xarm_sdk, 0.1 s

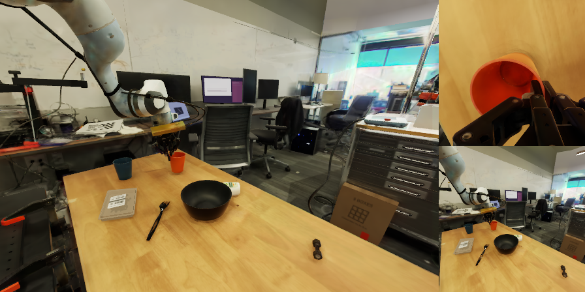R 629 258 82, 11 -3 -99, -96 26 -12, 4. Camera 281 -483 407, 63 71 -32, 75 -66 1
arm.set_servo_cartesian([628.6, 258.5, 81.7, -173.2, -0.1, -105.4])
arm.set_gripper_position(36)

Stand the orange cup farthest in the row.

arm.set_servo_cartesian([640.7, 260.8, 73.9, -171.7, -0.2, -105.4])
arm.set_gripper_position(0)
